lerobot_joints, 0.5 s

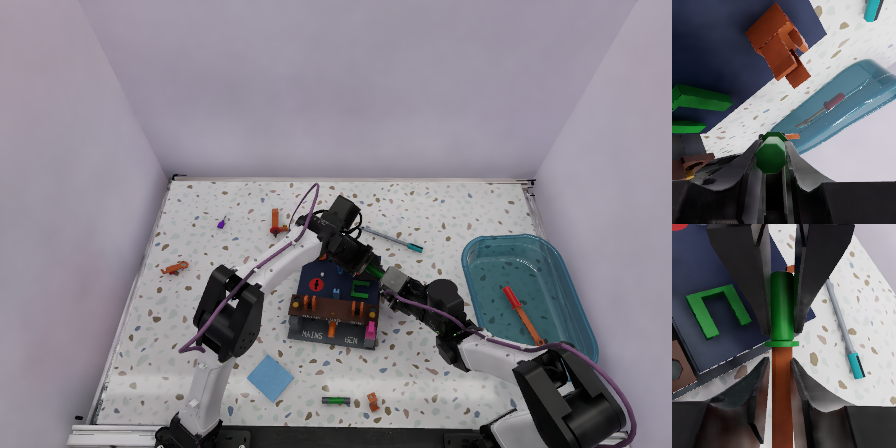R joints 27 85 27 40 -14 -33, 346 -105 103, 71 62 -32, 69 -57 44, 16. L joints -35 127 106 -45 23 -85, 370 -72 109, 8 -55 -83, 70 -57 44, 18. Camera -94 14 996, 56 1 -83, 1 -100 -1
{"right_j1.pos": 26.6, "right_j2.pos": 85.3, "right_j3.pos": 26.7, "right_j4.pos": 39.7, "right_j5.pos": -13.7, "right_j6.pos": -32.7, "right_grip.pos": 19, "left_j1.pos": -34.8, "left_j2.pos": 127.3, "left_j3.pos": 106.5, "left_j4.pos": -44.6, "left_j5.pos": 23.3, "left_j6.pos": -85.4, "left_grip.pos": 21}

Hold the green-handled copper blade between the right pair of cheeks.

{"right_j1.pos": 26.6, "right_j2.pos": 85.3, "right_j3.pos": 26.7, "right_j4.pos": 40.2, "right_j5.pos": -13.8, "right_j6.pos": -32.7, "right_grip.pos": 38, "left_j1.pos": -34.8, "left_j2.pos": 127.0, "left_j3.pos": 106.7, "left_j4.pos": -44.9, "left_j5.pos": 22.9, "left_j6.pos": -85.3, "left_grip.pos": 0}
